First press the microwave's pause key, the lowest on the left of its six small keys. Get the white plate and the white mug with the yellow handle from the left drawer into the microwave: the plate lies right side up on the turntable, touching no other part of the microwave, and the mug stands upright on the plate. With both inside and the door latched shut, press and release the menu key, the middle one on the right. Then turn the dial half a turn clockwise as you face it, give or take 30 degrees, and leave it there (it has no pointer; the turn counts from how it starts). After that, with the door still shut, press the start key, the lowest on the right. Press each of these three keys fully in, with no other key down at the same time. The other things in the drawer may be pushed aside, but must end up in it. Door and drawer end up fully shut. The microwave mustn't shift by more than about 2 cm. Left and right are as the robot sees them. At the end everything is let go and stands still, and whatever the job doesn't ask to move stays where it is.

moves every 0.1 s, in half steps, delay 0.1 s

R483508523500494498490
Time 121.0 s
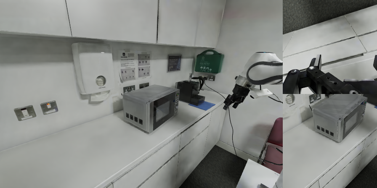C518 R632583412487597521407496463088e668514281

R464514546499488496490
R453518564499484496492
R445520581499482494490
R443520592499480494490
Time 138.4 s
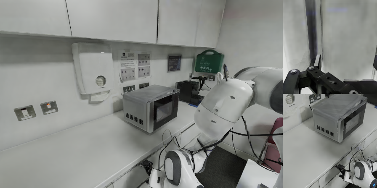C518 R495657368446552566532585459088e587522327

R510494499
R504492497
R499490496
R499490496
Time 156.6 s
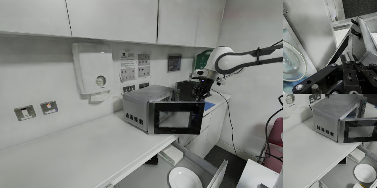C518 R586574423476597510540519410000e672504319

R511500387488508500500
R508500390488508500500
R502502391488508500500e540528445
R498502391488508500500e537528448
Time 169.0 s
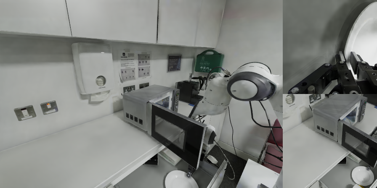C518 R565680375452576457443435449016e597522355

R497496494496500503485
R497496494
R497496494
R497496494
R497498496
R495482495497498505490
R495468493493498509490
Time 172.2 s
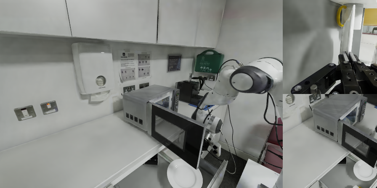C518 R568656377435547441465412469005e610518362

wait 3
R521470529505506503495
R543438558507514507495
R563410584512520510495
R575388596512524512495
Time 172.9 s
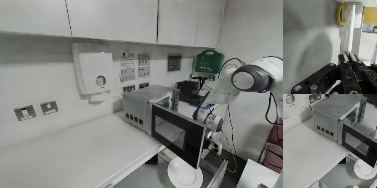C518 R572652383432548444465412467005e615515361

R575374596510528515495
R568372589509528517495
R553374585505532521495
R541376583504536524495
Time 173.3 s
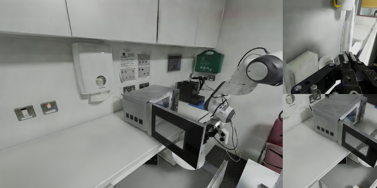C518 R584634399421545458467412467005e628508356

R518390580499542522495
R498402581495548519495
R476414584491552518495
R465422588488554514495
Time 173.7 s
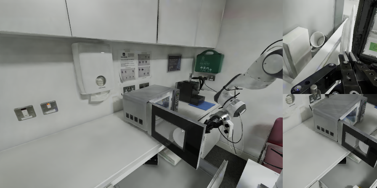C518 R587619411410537476469408475005e637504349

R461436589487552510495
R461444589487552506495
R456450585484548504495
R452452582482548503495
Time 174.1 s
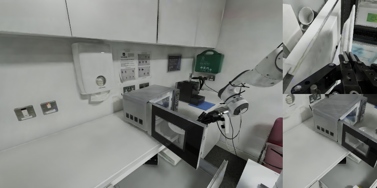C518 R583611421406532494469406487005e640502344

R441462580484542502495
R431472577486536502495
R428480572490530501495
R420492571492526499495
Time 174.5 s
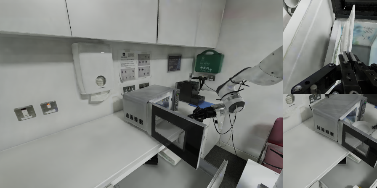C518 R576605431405531510469405500005e642501340

R414500576495522497495
R412504576497518496495
R409512579499516496495
R407518581499514494495
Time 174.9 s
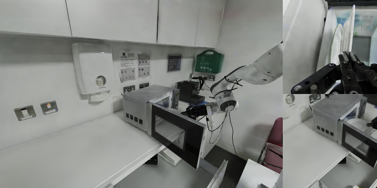C518 R565602438406530518471405506005e638501340

R409524580499514494495
R406526585499514494495
R404528587499514494495
R406530585499512494495
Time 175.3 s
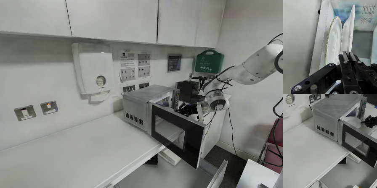C518 R554602445407530522471405508005e632503344

R406532587501512492495
R404534587501510492495
R408534587501510494495
R428530570501508494495
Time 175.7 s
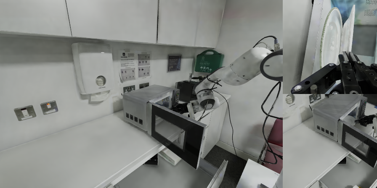C518 R542604454409532526470405510005e623507350

R435534564501508494495
R442534557501508494495
R446532555501508496495
R452530544501506496495
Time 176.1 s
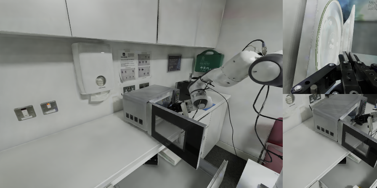C518 R536605459410533527469406510005e618510353

R459536537501506496495
R466540531501506496495
R470542529501506496495
R472536527501504496495
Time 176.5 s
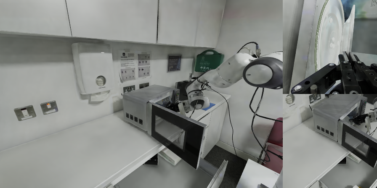C518 R533607462410533528469406511005e615512355

R473536524e473524524
R475536522
R477538522
R481538521504504497495
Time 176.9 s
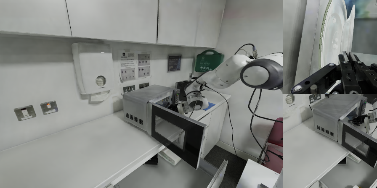C518 R532610462410534528468406512005e614513357

R483532523504504497495
R481528521506504497495
R481522521506504497495
R481520521506504497495
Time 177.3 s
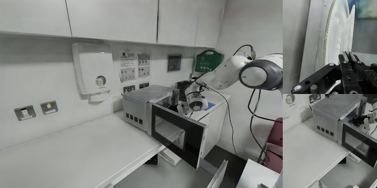C518 R532611462410534528468406513005e613514357

R483520521506504497495
R483522521506504497495
R485522519506502497495
R488518512
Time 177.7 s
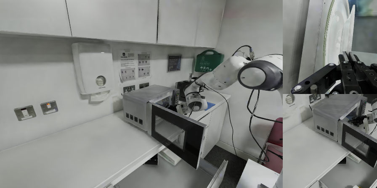C518 R531612464411534529468406512005e612514358

R491510507
R496502503
hold
R501498496
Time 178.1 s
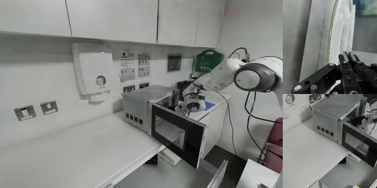C518 R530614466411534530467406511005e610516360

R503498495
R503498495
R503498495
R503498495
R503498495
R503498495
R503498495
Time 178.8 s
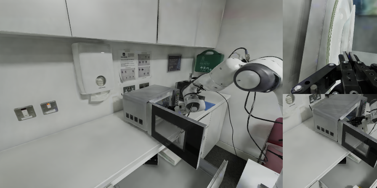C518 R529614466411534530467406510005e610516359

R503498495498500500521
R503498495498500500521
R503498495498500500520
R503500495498500500510
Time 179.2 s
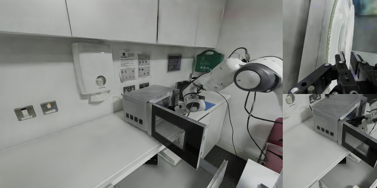C518 R529614466411534530467406510026e610516359

R503504495
R503504495
R501504496
hold
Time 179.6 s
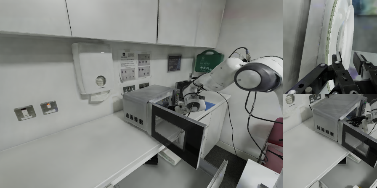C518 R530614465411534530467406511027e611516359

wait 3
R513498494
R525496490
R552484482
R571472475
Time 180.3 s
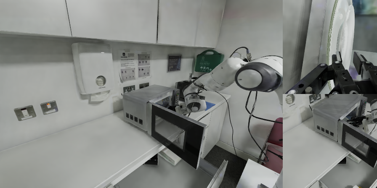C518 R532614465411535531467406512027e612514358

R578466470
R583452457502494500500
R585442449502490500500
R567432433505480495500
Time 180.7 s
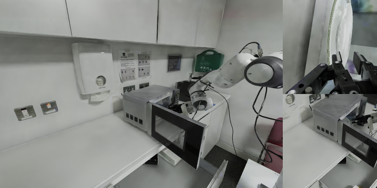C518 R542609462412536531466407511027e618510354

R549424422507472491500
R521420410508462485507
R500420403509456480507
R487422401511454476508
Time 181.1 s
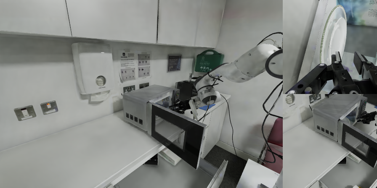C518 R549597451411542518458409501034e630504345

R479426400510454472500
R473432399509456466506
R471434399511458464500
R469434404510462460508
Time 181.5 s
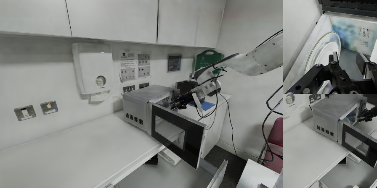C518 R545586435416554499446417486041e638501336

R468434410512466458500
R468440420512470458506
R467444428512474460500
R468452434510476460506
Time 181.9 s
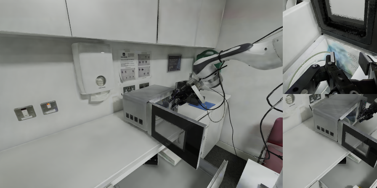C518 R541576421430570491434430471047e644499328

R468456434508476460500
R468460436508478460507
R468460436508478458500
R468462434508480458506
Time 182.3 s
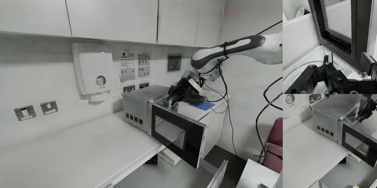C518 R536570410443581488428443461053e646499324

R468464434508482458500
R467468432510484458507
R467470432510486456500
R467476430510486456510
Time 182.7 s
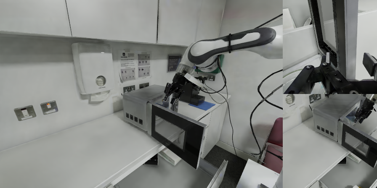C518 R532564398460591488422460452060e645499322

R465482430512488458507
R462488435512488460505
R462500433510490460507
R464508433510492462507
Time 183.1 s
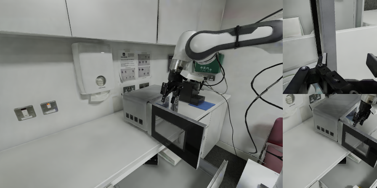C518 R528560384477597493420477444069e642499321

R464514433511492464506
R468526434509494468506
R472536433510496470507
R476542435508496472507
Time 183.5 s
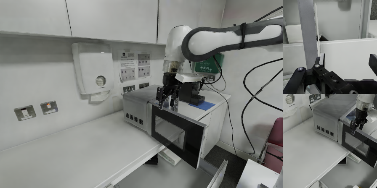C518 R523562370493600499420493440081e638499321

R481554438507496477508
R485562440505498481506
R491568443506498483500
R496578448504498485500
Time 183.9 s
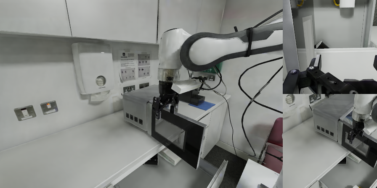C518 R521568360500600502421501439088e636499321

R496586450504498489500
R495588454505498493500
R498594458503500495500
R500596458
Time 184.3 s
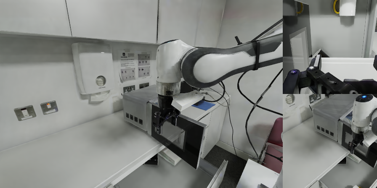C518 R521580349504600503422505438088e635499319

R502596461
R504596461
R506598461
R506596461
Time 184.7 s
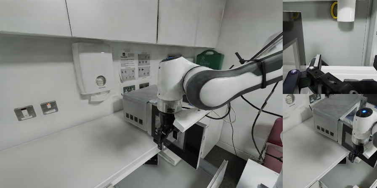C518 R522591343505600504422506438088e635499319

R506598463
R505600463
R505600463
R505602465
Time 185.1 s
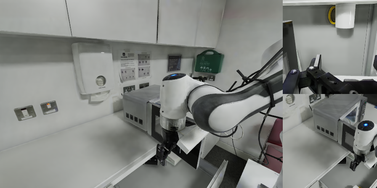C518 R524603337505600504421506438088e634500318

R505604465
R503602465
R503604467499500496500
R503604467
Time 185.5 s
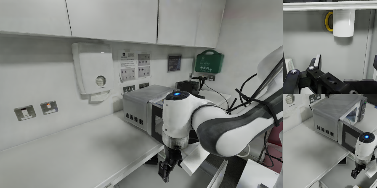C518 R526619331505600504421506439088e630500319

R503604469499500494500
R503604467499500494500
R503606467497498494500
R501606467
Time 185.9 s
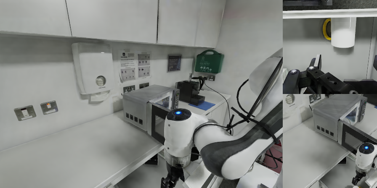C518 R528632326506600504421507439088e624501321

R502604471
R501598478499500496500
R501588482
R500576486
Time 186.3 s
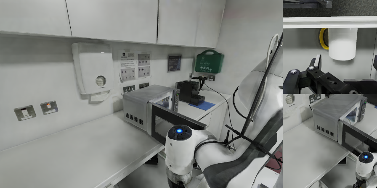C518 R529643322507600503421508439088e617503323

R496564488
R497554494
R496546499
R496540501
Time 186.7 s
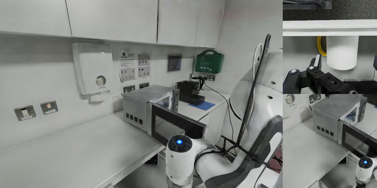C518 R530651321508600503421508439088e611506324

R496538503
R496536503
R496536501
R498536500
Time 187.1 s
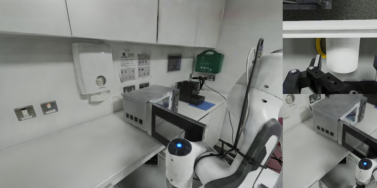C518 R530654321508600503421508439088e609507325

R498530500
R496524501
R496520503
R496518503
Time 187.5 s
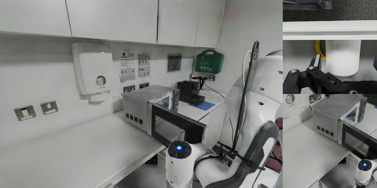C518 R530656320508600503421508439088e607507326

R496516503
R496516501
R496516501
R494512501
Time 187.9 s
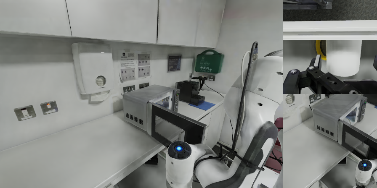C518 R531657321508600503421508439088e607508326

R494506501
R492500499
R492498499
R496496499
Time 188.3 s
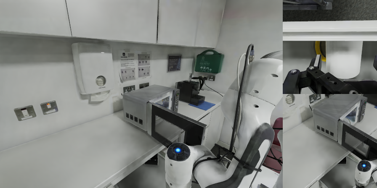C518 R530658321508600503421508439088e605509326

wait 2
R504498501
R504498501
R504498501
R504498501
R504498501
R504498501
R504498501
R504498501
hold
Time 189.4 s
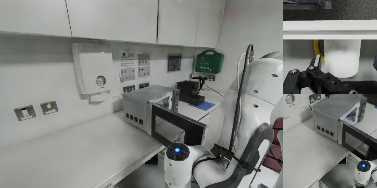C518 R529658321508600503421508439088e605509327

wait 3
R500520502
R500542502500498498500
R500556502
R498566498
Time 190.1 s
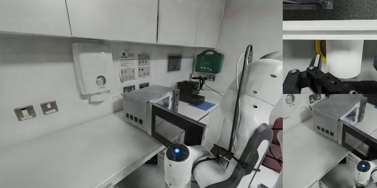C518 R531660322510599504422510438088e603510327

R491566495
R487564494
R487562494497500505500
R487560494497500505500
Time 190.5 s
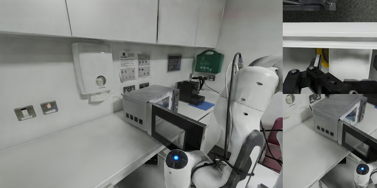C518 R532667322511599504422511438088e599513328

R487558494497500507500
R487558494497500507500
R489546494
R489534496
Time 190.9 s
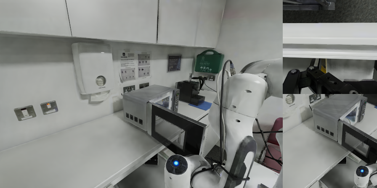C518 R532673322511599503422511438088e594516329

R487522496
R485514496
R485512494
R487512494
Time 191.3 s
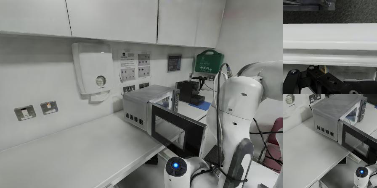C518 R532675322511599503422510438088e592517329

R491512493499500504460
R493510495498500502460
R496506499500500500460
R498504498500500500460
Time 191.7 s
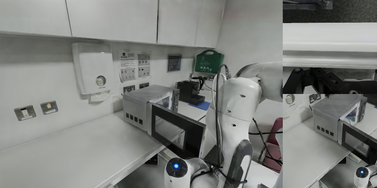C518 R531676322509600503422509438081e592518329

R498504498500500500460
R498504498500500500460
R500504498
R500504500
R500504500
R500504500
R500486500
R500468500
R497444505
R493420509
